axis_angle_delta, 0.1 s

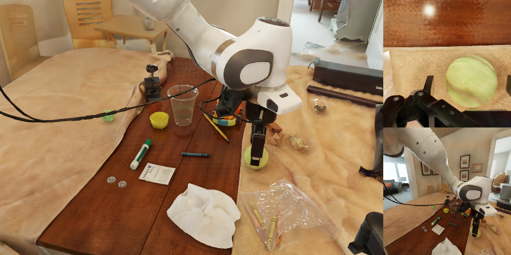R 614 -254 46, -2 0 -100, 94 33 -2, 88. Camera -34 -444 595, 70 41 -58, 51 -86 0

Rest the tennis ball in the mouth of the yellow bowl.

position: 0.3 -0.1 -1.0; rotation: 0.11 -0.99 0.10 1.5; gripper: 8.8
